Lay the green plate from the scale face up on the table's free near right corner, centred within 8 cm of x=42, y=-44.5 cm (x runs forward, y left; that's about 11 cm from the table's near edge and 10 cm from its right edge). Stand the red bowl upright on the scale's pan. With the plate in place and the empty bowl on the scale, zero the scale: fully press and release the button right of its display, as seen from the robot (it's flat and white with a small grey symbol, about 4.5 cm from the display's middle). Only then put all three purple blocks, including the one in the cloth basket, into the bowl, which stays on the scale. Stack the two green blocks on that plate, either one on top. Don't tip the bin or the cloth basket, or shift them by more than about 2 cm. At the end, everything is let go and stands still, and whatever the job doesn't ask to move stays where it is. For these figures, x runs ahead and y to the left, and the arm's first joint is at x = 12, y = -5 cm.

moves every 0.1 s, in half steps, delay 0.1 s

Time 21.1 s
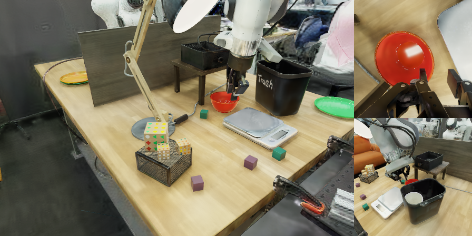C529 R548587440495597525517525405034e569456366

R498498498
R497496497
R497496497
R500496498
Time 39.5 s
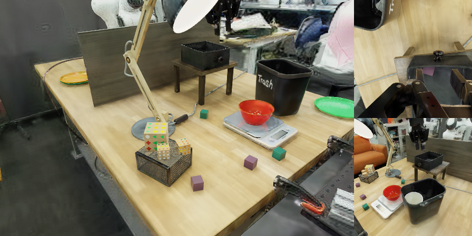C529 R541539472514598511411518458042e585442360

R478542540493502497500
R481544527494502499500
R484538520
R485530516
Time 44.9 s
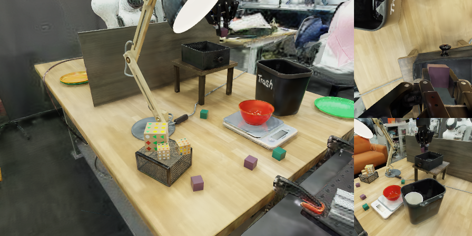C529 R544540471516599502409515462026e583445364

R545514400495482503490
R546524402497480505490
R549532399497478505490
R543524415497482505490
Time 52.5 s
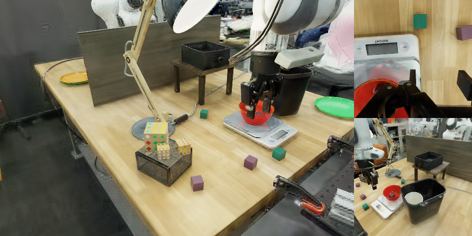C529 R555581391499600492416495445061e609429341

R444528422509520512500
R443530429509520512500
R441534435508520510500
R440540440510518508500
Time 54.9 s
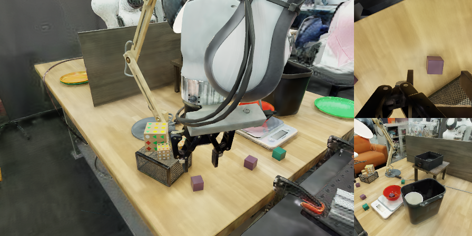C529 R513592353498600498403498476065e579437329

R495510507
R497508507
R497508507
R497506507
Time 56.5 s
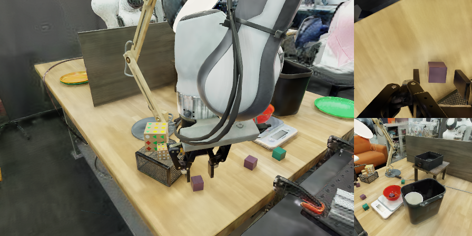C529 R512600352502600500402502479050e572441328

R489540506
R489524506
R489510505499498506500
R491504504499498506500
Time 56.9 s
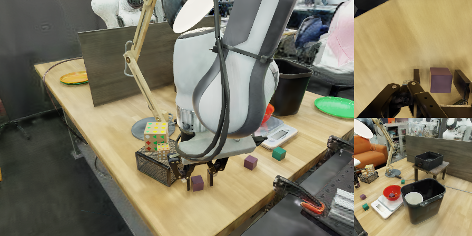C529 R512606353503600500402503479050e567445329

R493502504499498506460
R495502503499498506460
R497502503499498504460
R500502502500498502462
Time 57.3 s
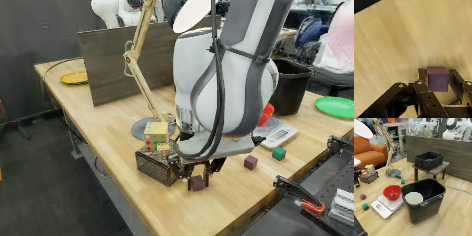C529 R511606353501600500402501479032e567446329

R502502500500498502473
R502502500500498502474
R504502499500500500474
R506502501502500500474
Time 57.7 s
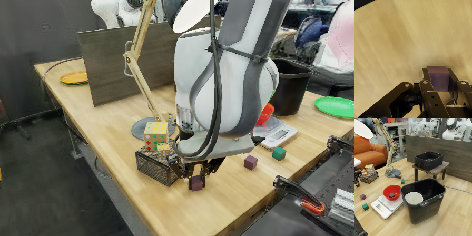C529 R511606353500600499402500478026e566446330

R506502501
R506502501
R506502499
R506502499
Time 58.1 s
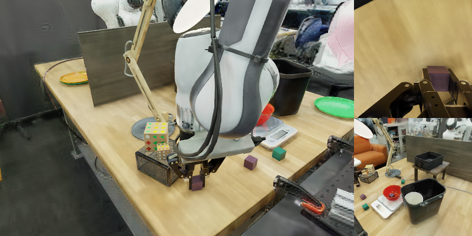C529 R511606353499600500402499478026e566446330

R506476499
R508450498
R539424510500494502490
R569402516499490506490
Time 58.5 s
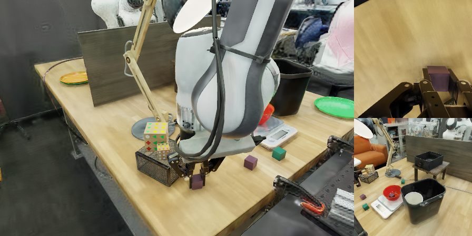C529 R511604355499600502403500477026e569444329

R591402521497490507490
R598410526495488507490
R596422526496486509490
R569440516495490507490
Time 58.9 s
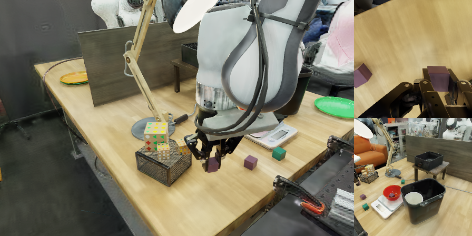C529 R522596359498600502404499473026e579437331

R563448525497490507490
R559450536497488507490
R564450549497488507490
R550456540495490507490
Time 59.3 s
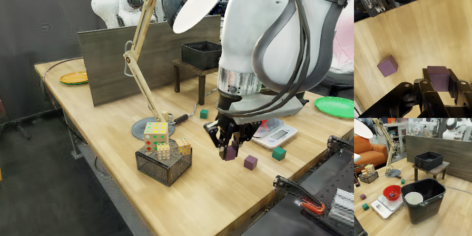C529 R532591364497600502405498468026e590433335

R547454545495492507490
R544454552495490505490
R549452563495488503490
R539460549494490501490
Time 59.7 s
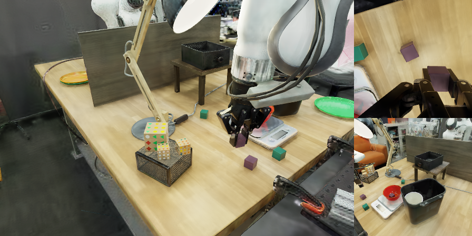C529 R539587373495600502407496465026e599431338

R538460553494490501490
R537460557494490501490
R542460569494488499490
R531464557494492499490
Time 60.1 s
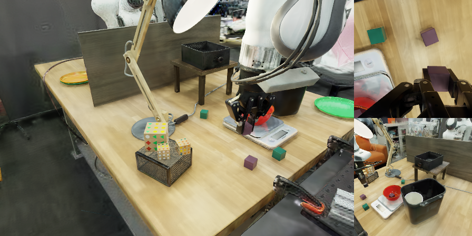C529 R545584381495600501408495461026e605430341

R527462566496490499490
R525464574496490499490
R529464586495488497490
R524470571495490497490
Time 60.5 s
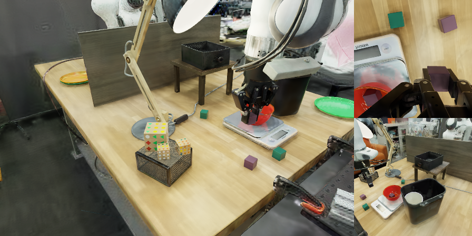C529 R550582391495600500410495457026e609429342

R525474574497490497490
R526480580497490497490
R528484592497490495490
R523488577497492495490
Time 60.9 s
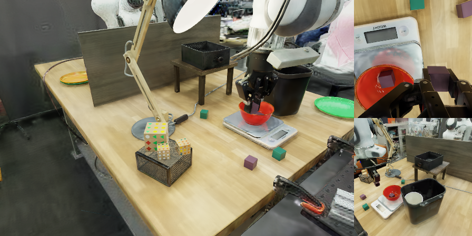C529 R554579402495600499412495452026e609430344

R524498581499492494490
R525506585498490492490
R529510596498488492490
R524508581498490492490
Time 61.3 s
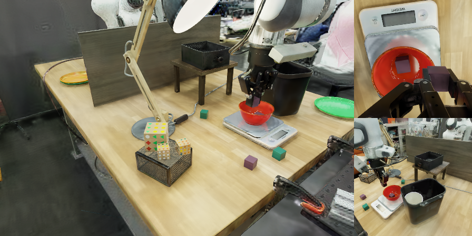C529 R557580411496600500414496449026e604431345

R519526569498492492490
R512540555498492492490
R506548546499492494490
R502546545501492494490
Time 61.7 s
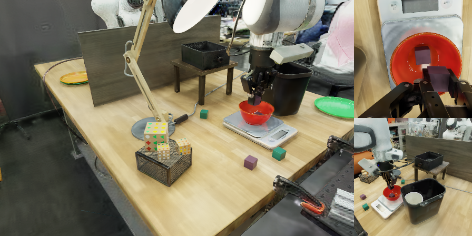C529 R561584419498600500416498446026e595433348

R498542537501494496490
R492534530
R489528525
R489520523
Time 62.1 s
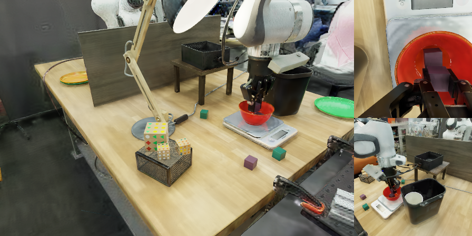C529 R563592422501600499418501443026e586438352

R488516521
R491518516
R494526511
R498530509
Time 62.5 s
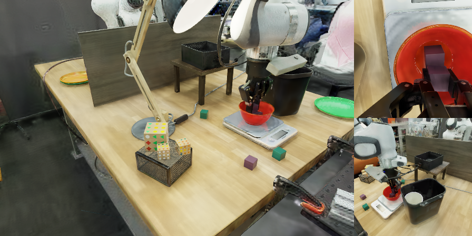C529 R561592424499600501418499443026e584439353

R501528504
R506528499
R506524499
R497510505
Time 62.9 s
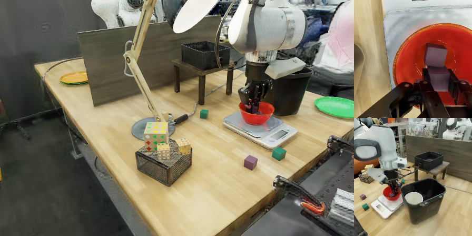C529 R562595423501600500418501443026e582440354

R490498512
R487492515
R487492513
R492494508
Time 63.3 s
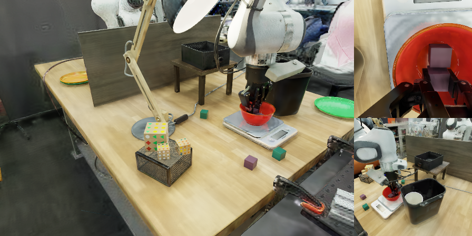C529 R562596424501600500418501443026e581441355

R494496501
R498498498
R499498496
R499500494
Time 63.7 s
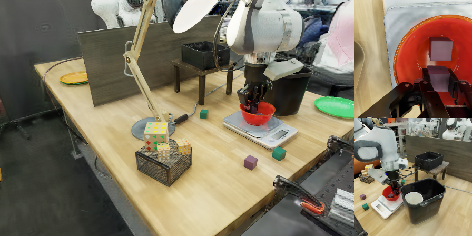C529 R561596425500600501418501443026e581441355

R499500494
R499500496
R501498496
hold
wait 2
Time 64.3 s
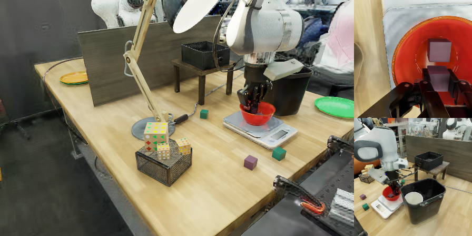C529 R561596424500600500418500443026e581441355

hold
hold
R500498500500500500514
R500498500500500500513
R500498500500500500513
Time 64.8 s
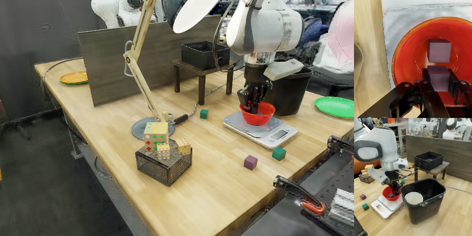C529 R561596424500600500418500443029e581441355

R500498500500500500507
hold
hold
hold
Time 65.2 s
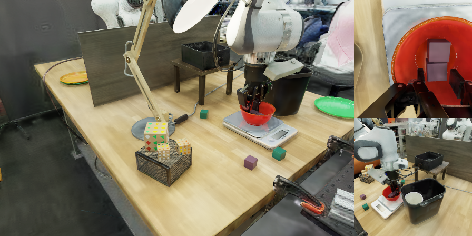C529 R561596424500600500418500443039e581441355

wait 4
R500470500
R500440500
R493408479495498507507
R484388454489496517507
R478408421488494521518
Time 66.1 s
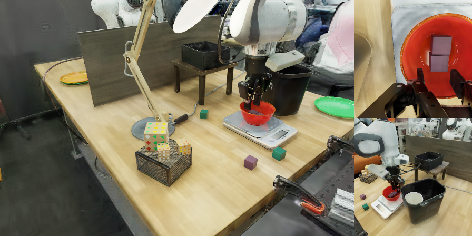C529 R561587425500600498419499441046e589437352

R477432396488494521512
R476458382490494519510
R475480378494494510507
R476492380499492504506
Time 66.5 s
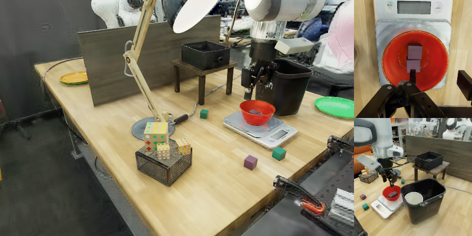C529 R559578414492599493422489438059e603431346

R475498385502492500506
R472508391508494498500
R469516398512494497500
R470522402513494495500
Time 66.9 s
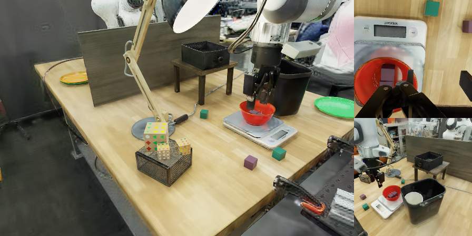C529 R556578398494599491426490434065e612429343

R471532404513494495500
R470538408514494497500
R472540418512496497500
R480534437510498498500
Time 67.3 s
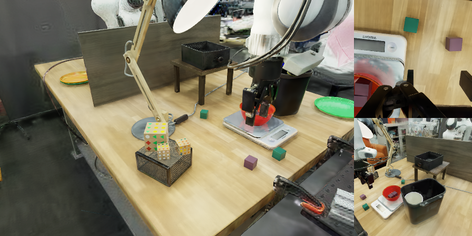C529 R553582384498600495429495430065e612429340

R484540454508498498500
R487544468508498500500
R488546474506500501500
R489546476506502499500
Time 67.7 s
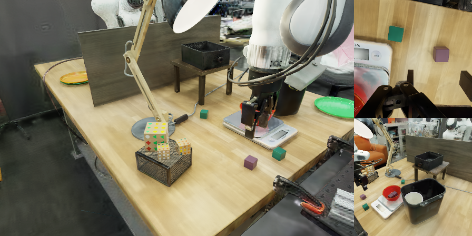C529 R551585376499600497431497428065e608429340

R489542480
R491536486506500499500
R491532488
R492530490
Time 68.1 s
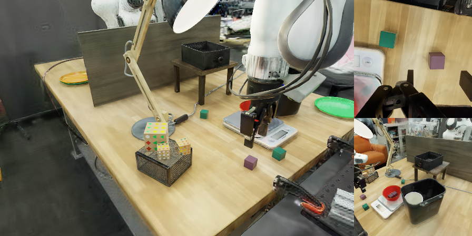C529 R550589373500600498431498428065e602430339

R492530490504498501500
R492528492
R493524495506496501500
R496520501506498501500
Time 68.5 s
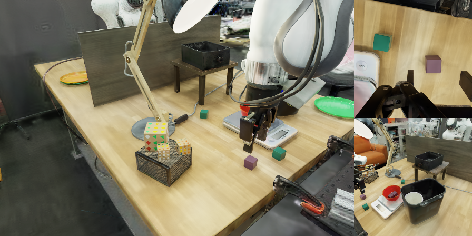C529 R549592371500600498431499428065e599431339

R495516503
R495512503
R495512503
R495512503
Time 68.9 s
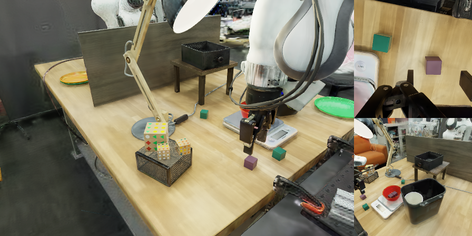C529 R549592371500600498431499427065e597431339

R496512501
R500510500
R500506500
hold
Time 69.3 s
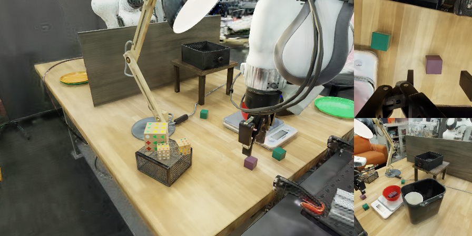C529 R549594371500600500431500427065e595432339

hold
R498496500
R498496500
R498496498
R498496498
R498496498
R498496498
R498496498
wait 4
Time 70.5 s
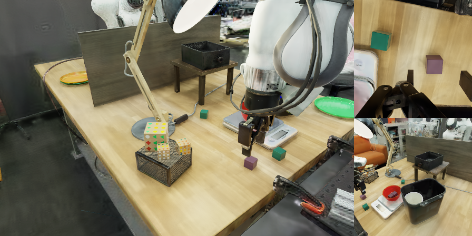C529 R548594372500600501431500427065e594432339

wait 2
R503500497
R503500497
R503500497
R503522495
R501544496
R502560498
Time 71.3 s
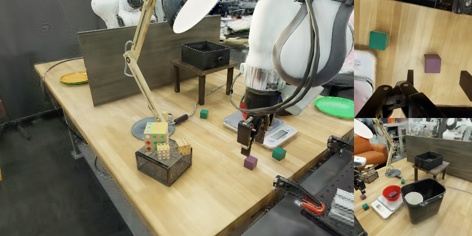C529 R548594370499600500431499428065e593432339

R503574512
R503574522503496495500
R501572524503496495500
R499556523
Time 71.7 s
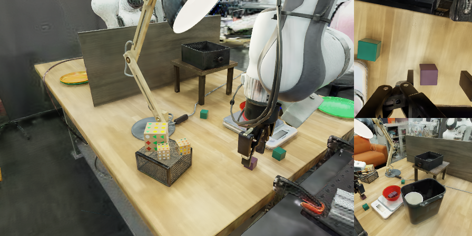C529 R548601369500600499431499428065e585436341

R498540519
R498528517
R497520515
R499516515502498502460
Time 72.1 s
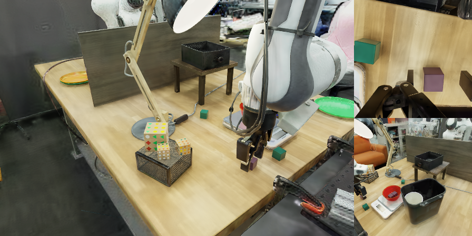C529 R548604369501600499431499428065e581438344

R499516515502498502460
R501516512502498500460
R502512508502498500460
R499508504502498500460
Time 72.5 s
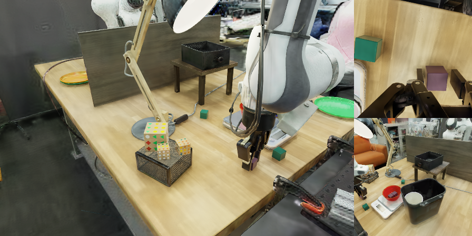C529 R548605371500600499431500427037e579439345

R498504500500500500468
R500500498500500500474
R500500498500500500474
R500500498500500500474
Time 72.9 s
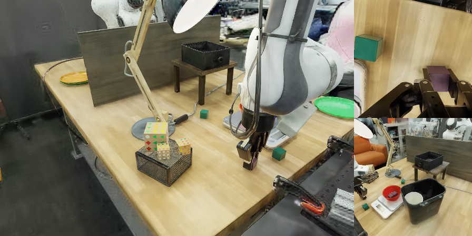C529 R548606371500600500432500427026e579440346

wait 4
R500474500
R500448502
R506416529500504500490
R513388548496508501490
R523374569495512503490
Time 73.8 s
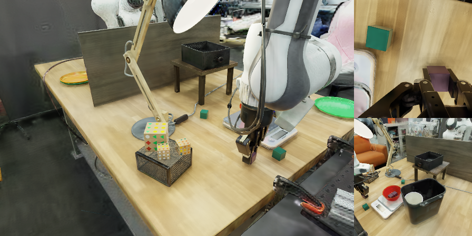C529 R548602376501600503433503426026e582438343

R536372580493514504490
R541392573491514504490
R537412564491512504490
R532428561492510502490
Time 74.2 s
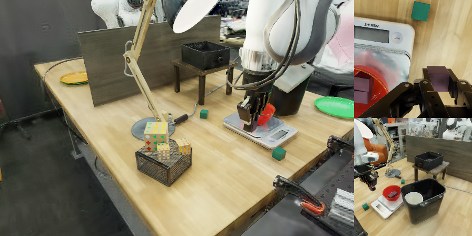C529 R552587392500600503429502430026e599431343

R525450540494506499490
R526462545494504499490
R531470555496504499490
R536472570496504499490
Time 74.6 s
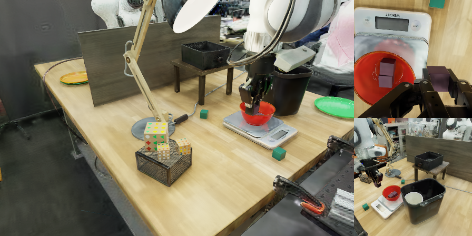C529 R555580403499600502426501433026e607430344

R531478555494504499490
R530500553493506497490
R525520548493504497490
R524534546495504495490
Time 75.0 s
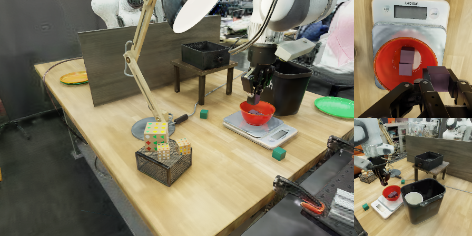C529 R558578411498600502424499435026e606430345

R524536544497504495490
R518528535499502494490
R511528522
R504526509
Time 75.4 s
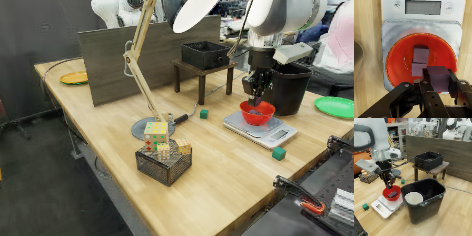C529 R561583417499600500423500436026e597433348

R500524502
R502522500
R502520502
R502518502
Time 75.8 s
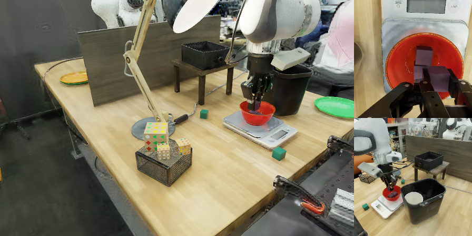C529 R561588418500600500423501436026e591435349

R500516502
R500512502
R500506502
hold
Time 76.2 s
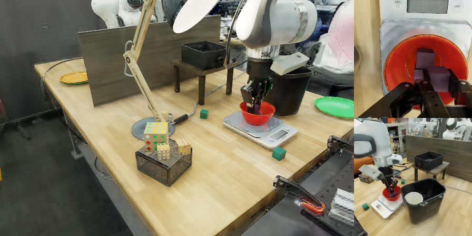C529 R561590418501600500423501436026e589436350

hold
R500494500
R498494500
R498494498
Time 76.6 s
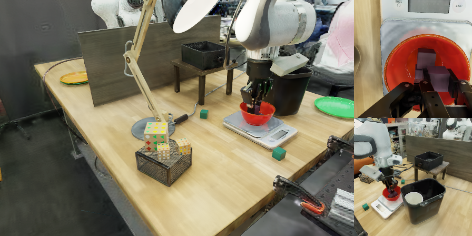C529 R561591418501600500423501436026e588437351

R498494498
R499496496
R499496496
R499496496
R499496496
R499496496
R499496496
R499498496
R501498496
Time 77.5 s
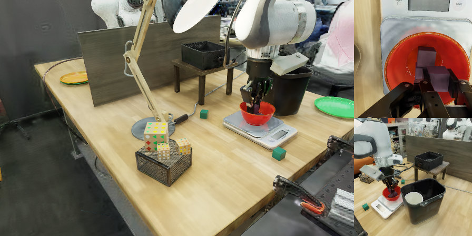C529 R561590418500600501423500436026e588436351

R503500495
R503500495
R503502495
R503500495
hold
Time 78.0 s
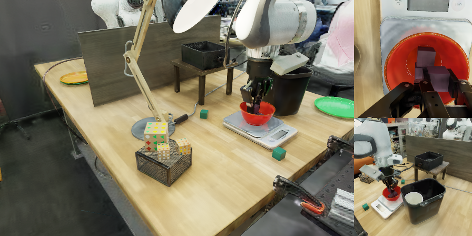C529 R561590418500600500423500436026e589436351

hold
hold
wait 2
R500500500500500500514
R500500500500500498514
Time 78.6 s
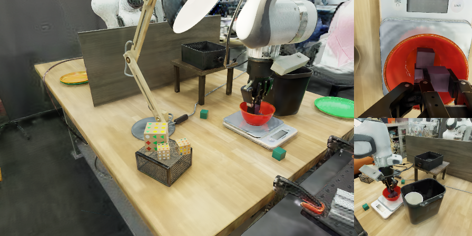C529 R561590418500600500423500436026e589436351

R500500500500500498514
R500500500500500498507
hold
hold
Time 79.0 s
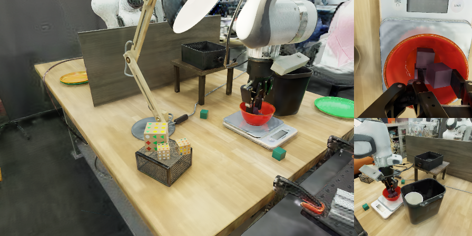C529 R561590418500600500423500436039e589436351

hold
hold
hold
hold
